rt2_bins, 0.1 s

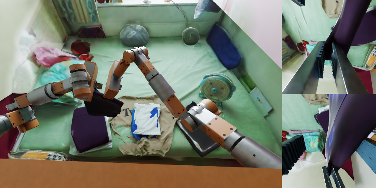R 500 198 458, 14 48 -86, -99 4 -14, 76. L 498 267 482, 46 21 -86, -89 13 -45, 9. Base. Camera 61 0 1009, 61 2 -79, 3 -100 -1

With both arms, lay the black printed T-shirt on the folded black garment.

0 128 129 126 128 128 128 35 128 128 128 128 128 128 255 128 128 128
